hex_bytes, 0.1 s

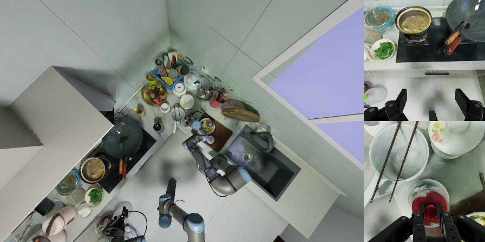R 79 1303 121, -10 98 18, 88 0 47, 26. L -470 1039 -590, -37 88 31, 67 2 74, 87. Camera 1453, 0 100 10, 100 0 0

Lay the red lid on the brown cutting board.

70996776F7F87EF835FFE800800800800800800000
